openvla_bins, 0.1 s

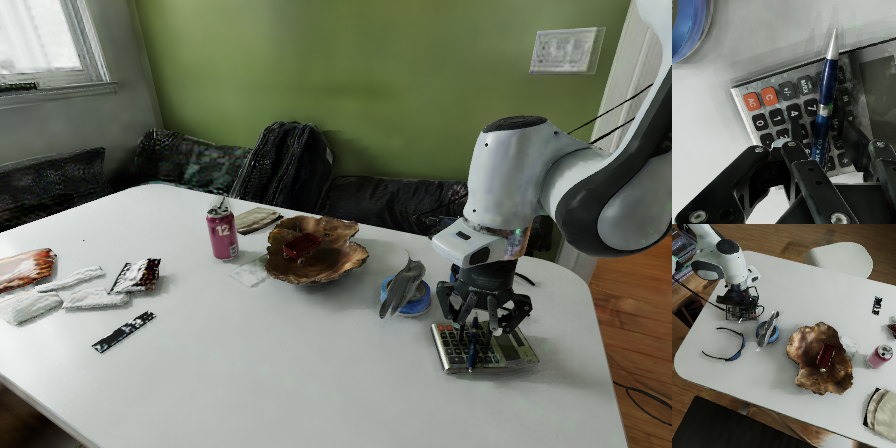R 229 185 572, 3 90 43, 94 12 -32, 37. Camera 453, -2 -90 -44

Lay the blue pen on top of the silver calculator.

128 126 127 128 128 128 109
